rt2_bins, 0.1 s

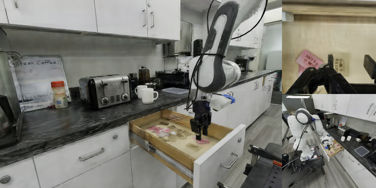R 372 -66 -77, -7 0 -100, -2 100 0, 55. Camera 88 477 248, 78 -59 -21, -61 -79 -5

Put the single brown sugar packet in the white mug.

0 134 128 121 129 128 128 77
